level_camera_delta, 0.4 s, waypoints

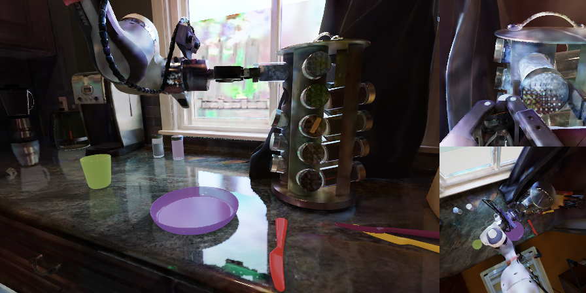R 87 -40 577, 100 1 -9, -9 0 -100, 45. Camera 252, -1 23 97, 100 3 0

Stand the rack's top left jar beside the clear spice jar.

R413504516503504502460
